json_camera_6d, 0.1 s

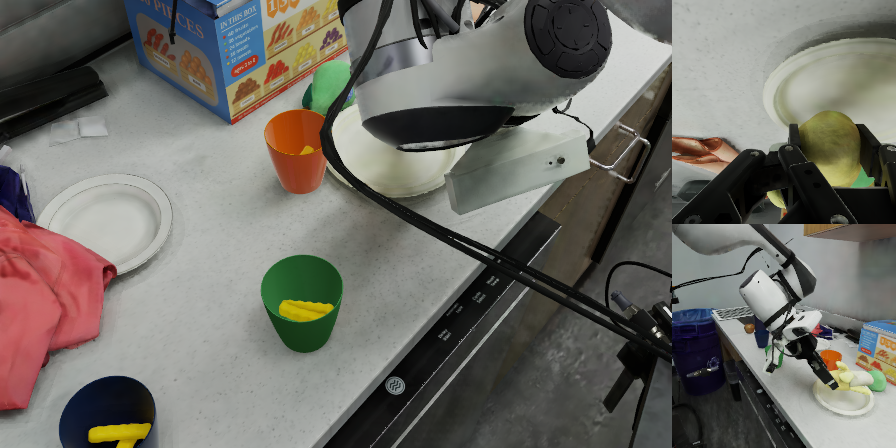R 114 -114 798, -12 5 99, -94 33 -13, 44. Camera 612, 0 -65 -76
{"arm": {"position": [0.114, -0.114, 0.798], "rotation": [0.333, 0.943, -0.007, -0.935, 0.330, -0.128], "gripper": 0.044}}

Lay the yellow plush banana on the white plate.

{"arm": {"position": [0.114, -0.112, 0.797], "rotation": [0.336, 0.942, -0.011, -0.934, 0.331, -0.135], "gripper": 0.004}}
